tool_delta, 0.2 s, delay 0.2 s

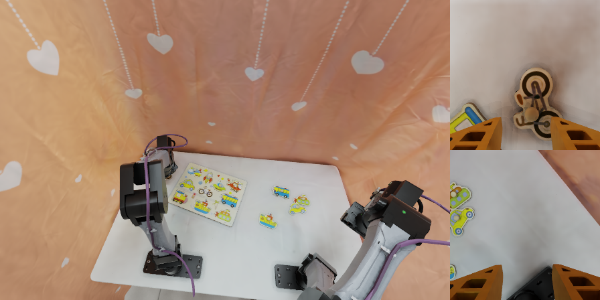R 419 601 202, 26 93 25, 70 0 -71, 34. L -260 775 478, -30 92 26, 67 2 74, 33. Camera 811, 2 78 63, 100 -3 0

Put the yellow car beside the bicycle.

R500500500500500500501 L509503486497502500501
